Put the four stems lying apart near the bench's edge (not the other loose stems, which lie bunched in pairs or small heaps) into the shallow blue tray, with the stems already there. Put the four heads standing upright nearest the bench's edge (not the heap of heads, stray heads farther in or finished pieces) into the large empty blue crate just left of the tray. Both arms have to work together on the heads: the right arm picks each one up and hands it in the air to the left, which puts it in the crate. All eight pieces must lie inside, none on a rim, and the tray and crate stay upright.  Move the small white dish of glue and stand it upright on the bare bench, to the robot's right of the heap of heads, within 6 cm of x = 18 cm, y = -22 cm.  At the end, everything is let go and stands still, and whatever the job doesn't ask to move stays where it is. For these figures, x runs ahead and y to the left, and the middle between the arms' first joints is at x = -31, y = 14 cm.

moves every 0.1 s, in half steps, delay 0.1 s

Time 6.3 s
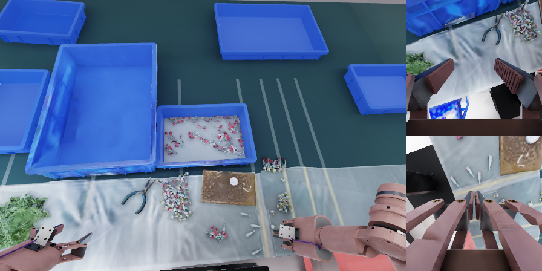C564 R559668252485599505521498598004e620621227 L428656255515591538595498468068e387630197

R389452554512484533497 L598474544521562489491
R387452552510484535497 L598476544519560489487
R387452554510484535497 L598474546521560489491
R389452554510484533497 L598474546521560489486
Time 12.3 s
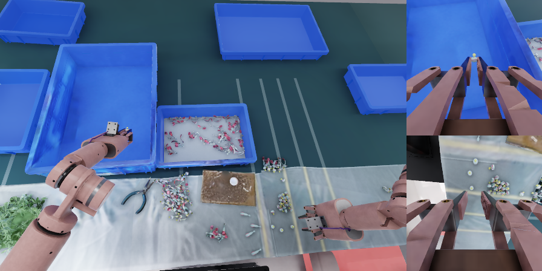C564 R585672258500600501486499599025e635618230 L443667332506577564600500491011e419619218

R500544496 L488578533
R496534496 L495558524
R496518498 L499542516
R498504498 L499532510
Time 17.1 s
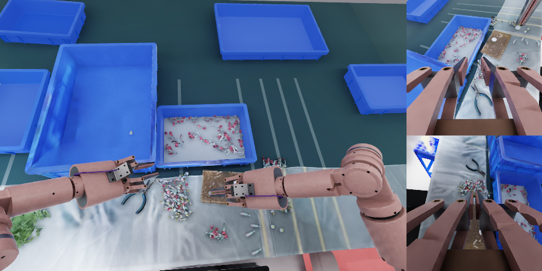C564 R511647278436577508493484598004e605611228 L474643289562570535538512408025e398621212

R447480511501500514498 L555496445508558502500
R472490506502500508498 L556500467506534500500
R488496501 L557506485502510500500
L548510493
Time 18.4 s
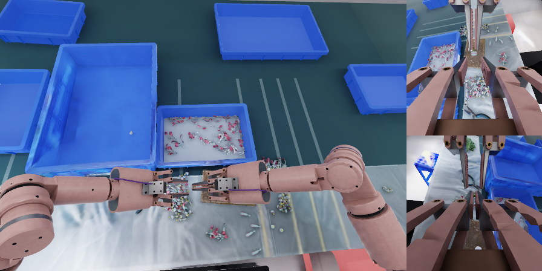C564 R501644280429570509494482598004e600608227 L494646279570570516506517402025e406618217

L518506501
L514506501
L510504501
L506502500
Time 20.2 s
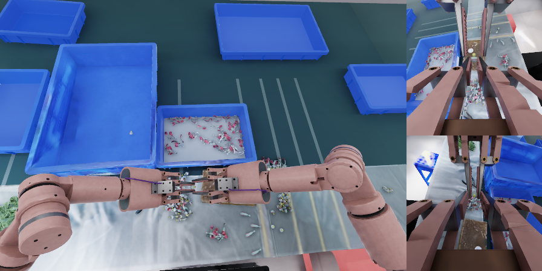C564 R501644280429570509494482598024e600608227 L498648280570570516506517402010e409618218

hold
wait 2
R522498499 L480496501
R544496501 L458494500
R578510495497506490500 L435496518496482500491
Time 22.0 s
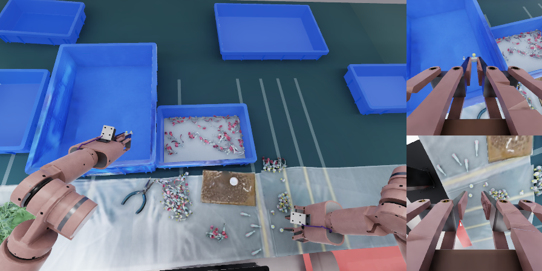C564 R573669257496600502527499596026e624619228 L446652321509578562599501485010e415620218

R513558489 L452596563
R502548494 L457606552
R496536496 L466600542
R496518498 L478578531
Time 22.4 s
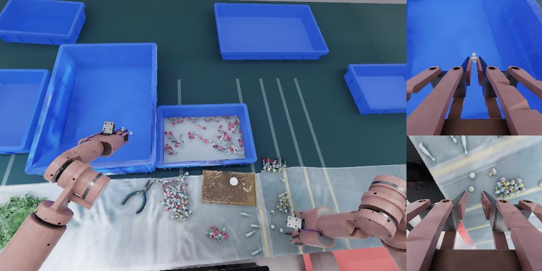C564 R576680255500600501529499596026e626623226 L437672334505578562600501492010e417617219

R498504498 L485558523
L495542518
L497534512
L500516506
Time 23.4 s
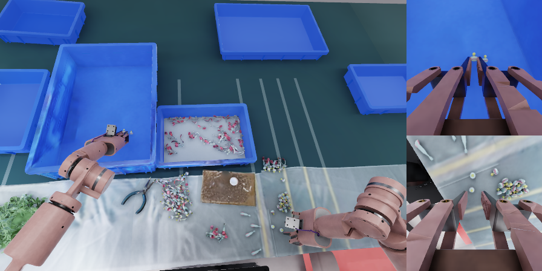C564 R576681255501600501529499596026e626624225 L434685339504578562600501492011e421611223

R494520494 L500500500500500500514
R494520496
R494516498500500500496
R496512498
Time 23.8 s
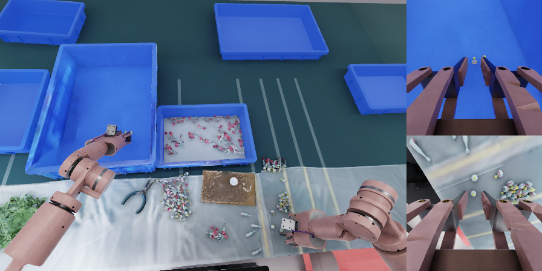C564 R575685254501600501529499596026e625626224 L434685339504578562600501492025e421611223

R498510500
R498506500
hold
hold
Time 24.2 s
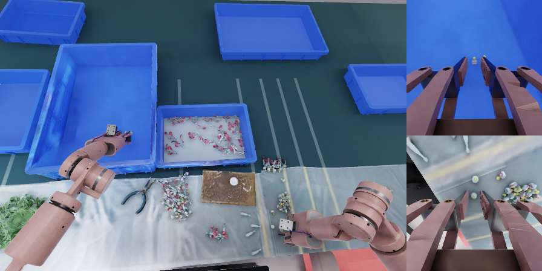C564 R574687254501600501529499596023e625626223 L434685339504578562600501492025e421611223

hold
hold
R500500500500500500478
R500500500500500500478
R500500500500500500489
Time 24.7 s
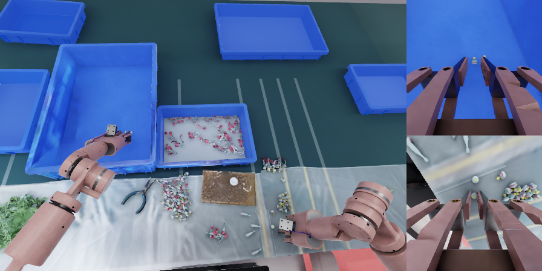C564 R574687254501600501529499596008e625626223 L434685339504578562600501492025e421612223

hold
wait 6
R500480500 L502482492
R500458500500498502497 L505462484
R481428509503496510497 L508432472
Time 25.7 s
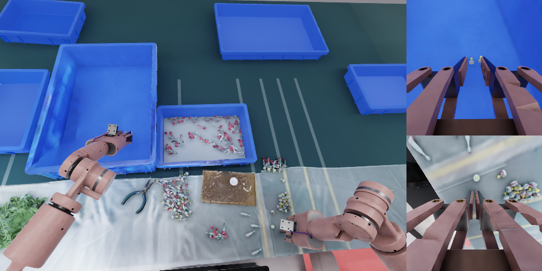C564 R574685253501600500528500596004e625625224 L436682338505578562600501491025e420613222

R465408516505494514497 L510406463
R426420530509488525497 L513388457
R394438540512482533497 L517380451
R384448539512482535497 L531394442502512500500
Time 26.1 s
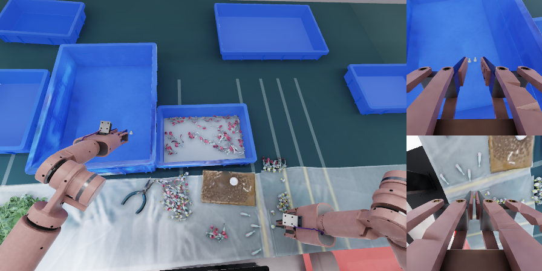C564 R562668258486599505521498598004e621620228 L438662329504579562600501492025e415617219

R381452541510484535497 L546412435504522500500
R381454541510484533497 L554444431508546500500
R382452539512482533497 L562466431510566501500
R382452539510482533497 L562486425510570503500
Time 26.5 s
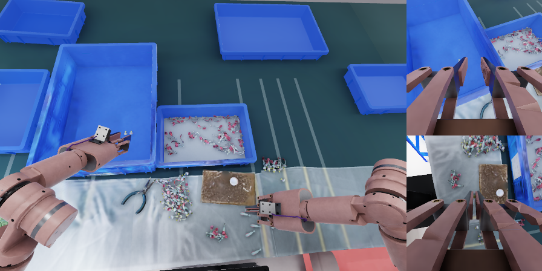C564 R537658267460591510509493599004e614617228 L449645315521576562594502465025e409619216

R384452539510484533497 L569492422512570503500
R388452538510484533497 L571496420510570501500
R392456536508484531497 L571496420510572501500
R416466525507488522497 L571494422510572503500
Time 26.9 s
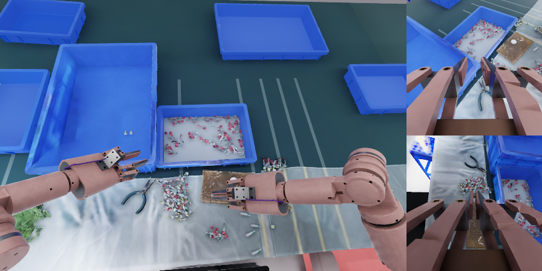C564 R512648276438578510498486599004e606612227 L465644298551572547562508422025e399621212

R439476516505492516497 L573494422510570503500
R467486510501496510497 L568494434510564501500
R488494503 L563496446508558500500
R496498502 L560502465504532500500
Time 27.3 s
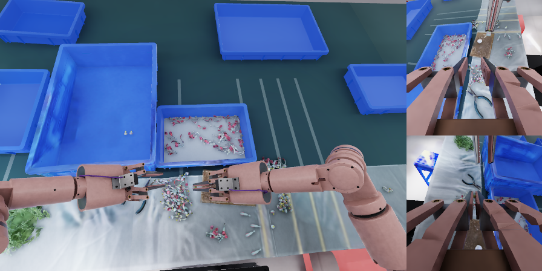C564 R501644280430571509495483598004e600608227 L479643283568570522515516402025e397617214

L561506484502510500500
L550510493
L538508498
L520504499
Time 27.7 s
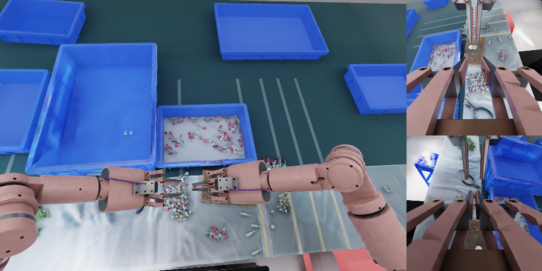C564 R501644280430571509495483598004e600608227 L490644279570570516505517402025e403616217

L506500500
hold
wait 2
L510504501
L522508503
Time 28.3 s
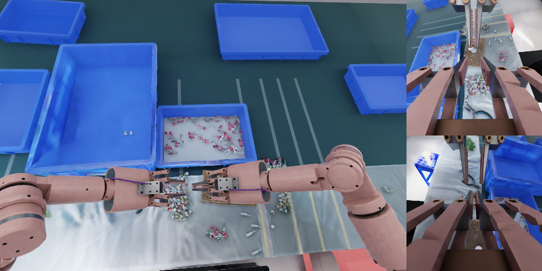C564 R501644280430571509495483598004e600608227 L492645279570570516505517402025e405617217

L526510502
L524510501
L520508503
L516506501
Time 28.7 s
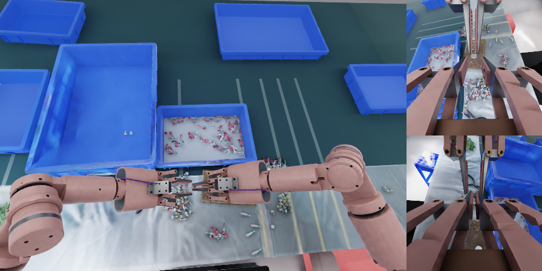C564 R501644280430571509495483598004e600608227 L497647280570570516505517402025e408617218

L510504501
L506502500
L502500500500500500481
L502500500500500500481
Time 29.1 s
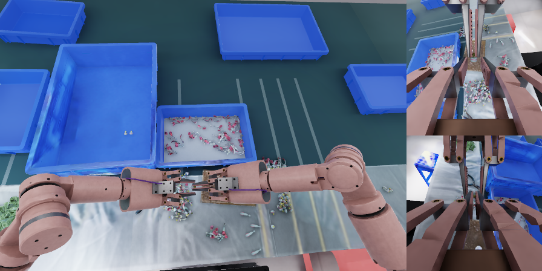C564 R501644280430571509495483598004e600608227 L499647280570570516505517402022e409618218

L500500500500500500489
hold
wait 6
R500500500500500500523
R500500500500500500523
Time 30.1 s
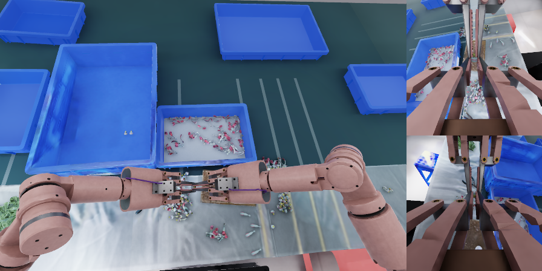C564 R501644280430571509495483598006e600608227 L499647280570570516505517402011e409617218

R500500500500500500518
hold
hold
hold
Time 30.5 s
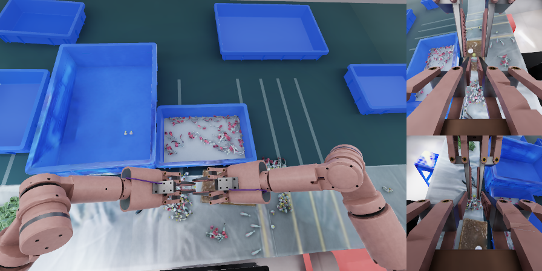C564 R501644280430571509495483598026e601608227 L499647280570570516505517402011e409618218

hold
R520498501 L482498501
R538496500 L464496500
R570506496498504492500 L439496514498486500490
R595518487495508484500 L424496528496474500490
R608536476492514473500 L421500548494454500490
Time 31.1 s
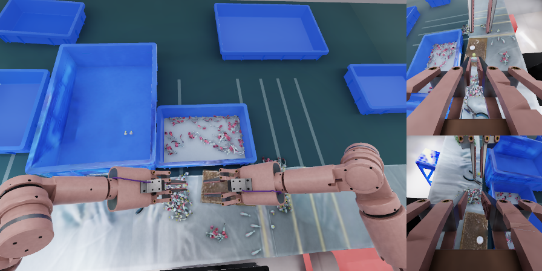C564 R511644278432573509496484599026e606611228 L490646282569570520512516402011e404618216

R610548466488520463500 L424502562490438499490
R610550462488520459500 L426504566490436499490
R610550460488520461500 L428502570490434499490
R612550460488520461500 L428502570490434499490
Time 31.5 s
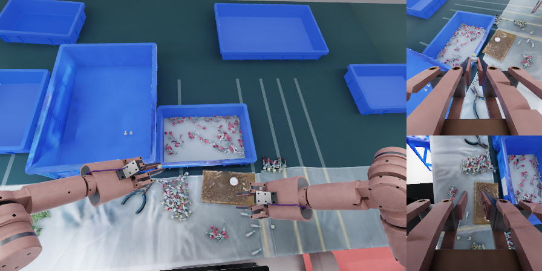C564 R535653271455589509507493600026e614614229 L473647295554572543555509417011e401622213

R612550460488518459500 L430502568492434500490
R608548460488518461500 L430502568492434500490
R606548460488520461500 L432504568490436497490
R582552469490518467500 L434512564490436497490
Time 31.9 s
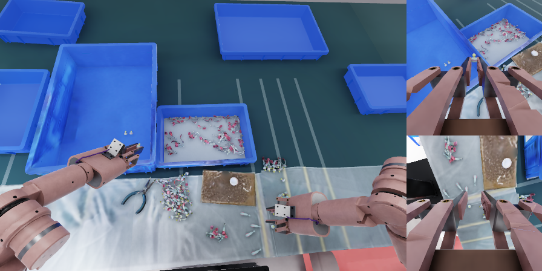C564 R559664262485599505521499598026e618615230 L457647310528576559589503454011e408622215

R557552477492514473500 L436518560490434499490
R529554484495506486500 L438542561494456502490
R507554490 L438558563498480502490
R500546494 L437584554498492500490
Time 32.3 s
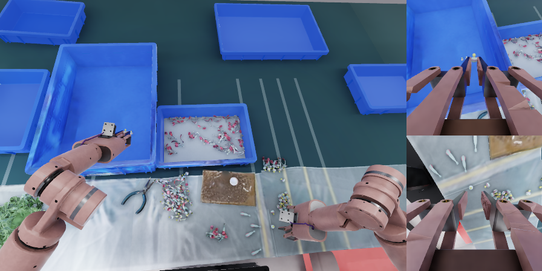C564 R570675258500600501529499596026e619618228 L444655324505579561599501490011e416617219

R496534498 L443596549
R496516500 L452596537
R500504498 L460584532
L473566524
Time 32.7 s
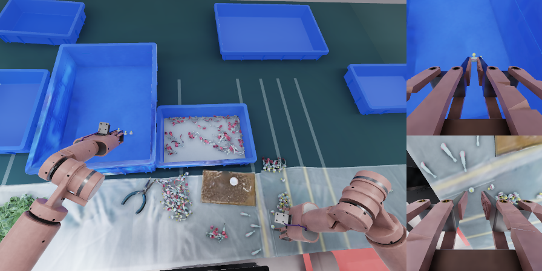C564 R569681257501600501529499596026e619621226 L433674334504579561600501492011e415616220

L483552519
L491538516
L497528510
L500514504
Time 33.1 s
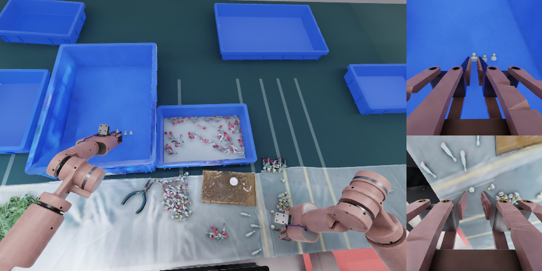C564 R569681257501600501529499596026e619621226 L428684338503579561600501493011e417612222

hold
hold
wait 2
R496510498 L500500500500500500516
R492518496 L500500500500500500516
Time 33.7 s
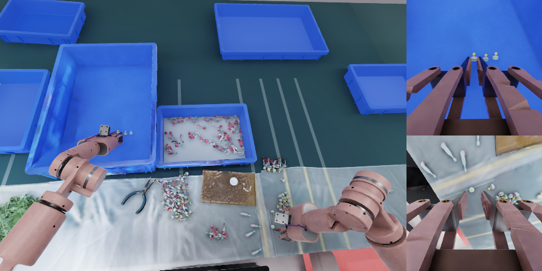C564 R569681257501600501529499596026e619621226 L428686338503579561600501493011e418611222

R492520496 L500500500500500500514
R492520496
R494518498
R496514498
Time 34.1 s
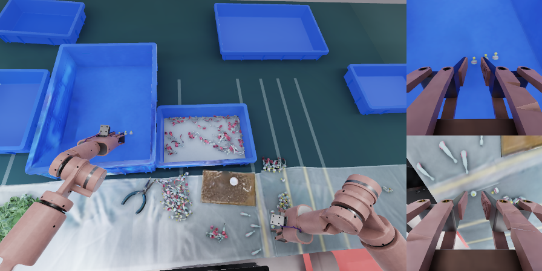C564 R567685257501600501529499596026e619623225 L428686338503579561600501493025e418611222

R498508498500500500496
R498506500
hold
hold
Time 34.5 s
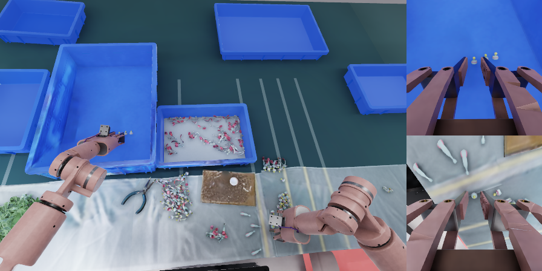C564 R567687256501600501529499596023e618623224 L428686338503579561600501493025e418611222

hold
hold
R500500500500500500478
R500500500500500500478
R500500500500500500489
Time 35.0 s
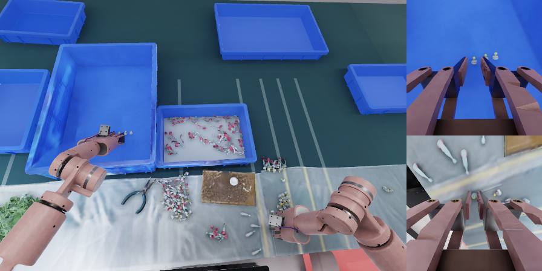C564 R567687256501600501529499596008e618623224 L428686338503579561600501493025e418611222

hold
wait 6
R500480500 L502484494
R500462500500498502497 L505468488
R486434507504496508497 L505442478
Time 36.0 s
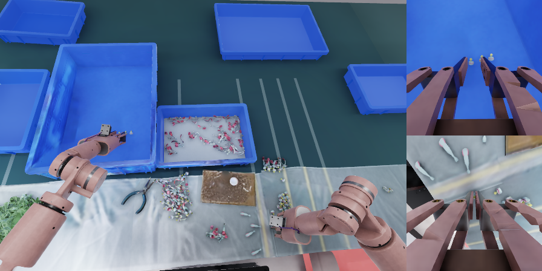C564 R567685256501600500528500596004e618622225 L430683337504579561600501492025e417613222

R475414511505496512497 L508420468
R438420524509490523497 L510400463
R406434537512482533497 L513390457
R396444538512482535497 L525392449
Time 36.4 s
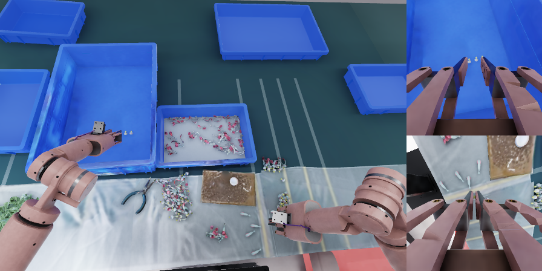C564 R557669260487599505522498597004e616618228 L432665330504579561600501492025e412616219

R392450538510482535497 L537400442
R390450538510482535497 L550430441506532500500
R392450538510484535497 L557454441510560501500
R392450538512482535497 L558480433510564501500
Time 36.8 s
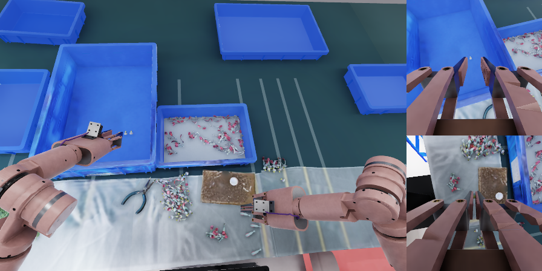C564 R534658268461591509509494599004e611615228 L442646318514578562597502475025e408617218

R390450536512482535497 L570488432510566501500
R396454534508484533497 L572496428510566501500
R404456532508486531497 L574496428510564501500
R427466524507488522497 L574498428510564501500
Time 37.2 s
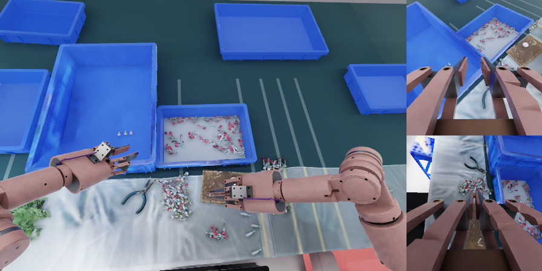C564 R511648277438578510498486599004e605611228 L457644303543573553573506432025e398620212

R445476515505492516497 L574496428510564501500
R469486508501496510497 L574494428508564502500
R488494501 L574494428510564503500
R496498502 L567496444508556500500
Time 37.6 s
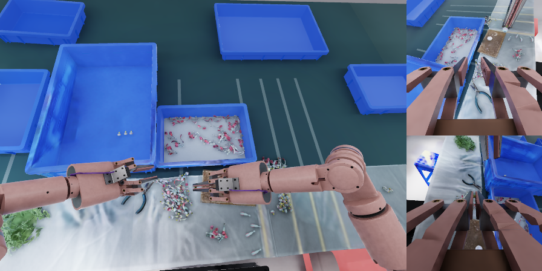C564 R501644280430571508495483598004e600608227 L474643287564570531531513406025e396618213

L560500459506546500500
L559502477504524498500
L559508489
L546510495
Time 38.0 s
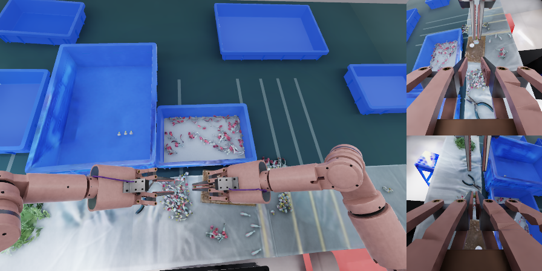C564 R501644280430570508494483598004e600608227 L486643280570570516506517402025e400615216

L534508498
L516504499
L504500500
hold
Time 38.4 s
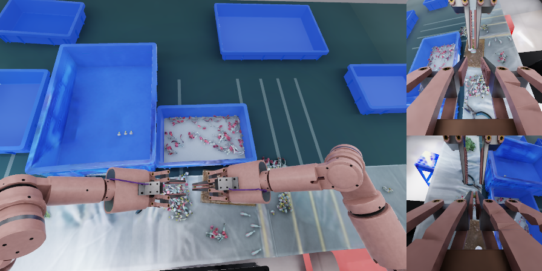C564 R501644280430570508495483598004e600608227 L492644279570569516505517402025e404617217

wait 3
L510506501
L522510503
L524510501
L522508503
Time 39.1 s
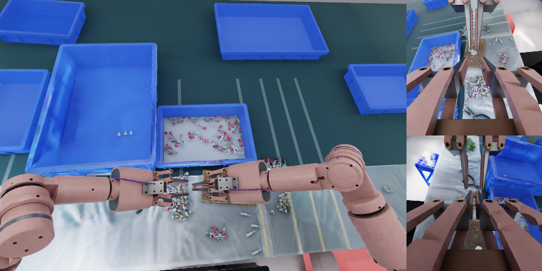C564 R501644280430570508494483598004e600608227 L495646280570569516506517402025e405617217

L518508503
L516506501
L510504501
L506502500
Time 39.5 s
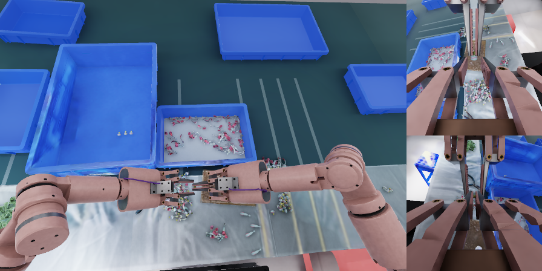C564 R501644280430570508494483598004e600608227 L498647280570569516505517402025e408618218

L504502500500500500481
L502500500500500500481
L500500500498500500489
hold
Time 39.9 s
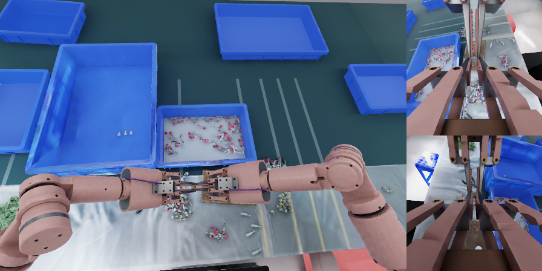C564 R501644280430570508495483598004e600608227 L499647280570569516505517402010e409618218

hold
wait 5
R500500500502500500523
R500500500502500500523
R500500500500500500518
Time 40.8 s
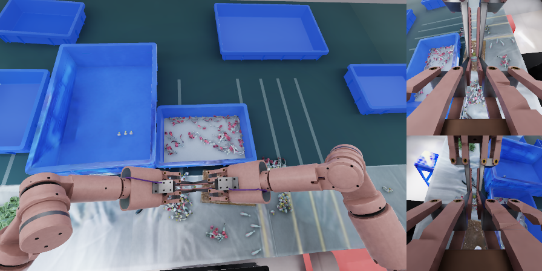C564 R501643280429570509494482598016e600608227 L499647280570570516506517402010e409617218

hold
hold
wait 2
R518498501 L482498499
R536496502 L462496500
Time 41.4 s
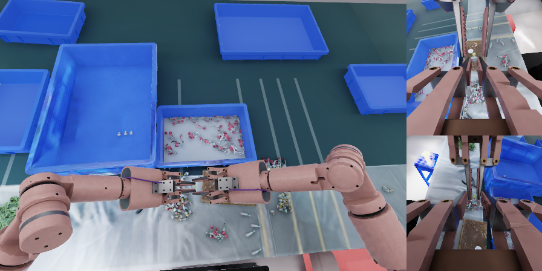C564 R501643279429570509494482598026e601608227 L499647280570569516505517402010e408617218

R562508498496504492500 L437496516498486502490
R581520493495510484500 L424494530496472502490
R593544483490518465500 L421498548494454500491
R598564474483526449500 L422502562492438500491
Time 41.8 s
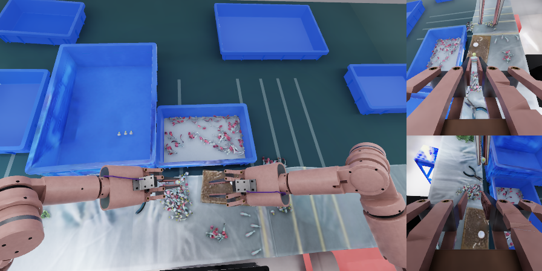C564 R516647278437577509499487599026e607611229 L486646284567570524520514403010e402618215

R596564471483528445500 L426504568490432499491
R594564469485526447500 L428504570490432499491
R588564469483526449500 L428502570490434499491
R584562471483526449500 L428502570490434499491
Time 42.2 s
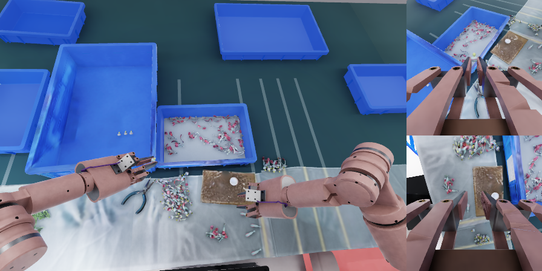C564 R537661272475597507517497599026e605606230 L468647300548573549566507425010e402622213

R555556477488518461500 L430502568490434499491
R531550484491512475500 L430502568490434499491
R513550489495506488500 L432512564490434501491
R500552492 L436520560490434501491
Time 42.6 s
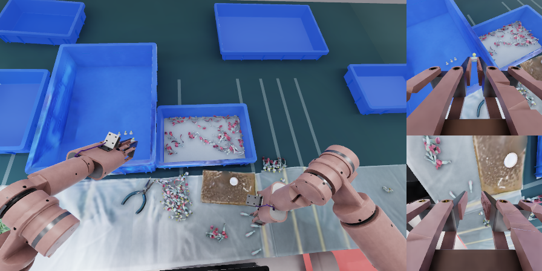C564 R548673268500600501529499596026e597601228 L452648315519578560595502468010e410620217

R496542496 L433542558494460500491
R494530498 L428560560498486500491
R496514500 L421584552498494500491
R500504498 L429594544
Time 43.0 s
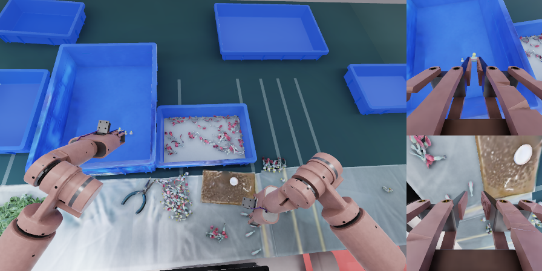C564 R547681267501600500529500596026e596603226 L438659327504580560600502491010e415615220

L438592534
L446584529
L465566522
L477552519
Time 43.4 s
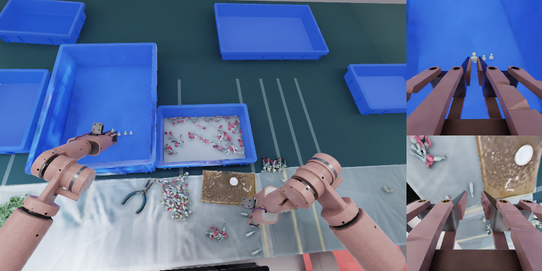C564 R547681267501600500529499596026e596603226 L426678334504580560600502492010e413614220

L489538515
L495530510
L500516504
hold
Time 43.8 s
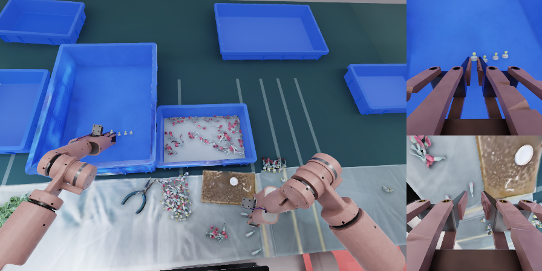C564 R547681267501600500529500596026e596603226 L423685337503580560600502493010e415610223

hold
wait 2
R496512498500498500500 L500500500500500500517
R492522496500496500500 L500500502500500500517
R492524494500496500500 L500500500500500500514
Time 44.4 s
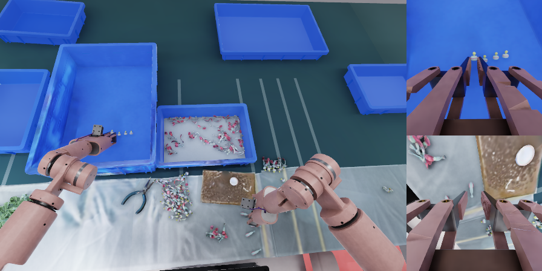C564 R546682267501600500528499596026e596603226 L423686337503580560600502493017e415610223

R494524496500496500500
R496520498
R496514498
R496510498500498500496
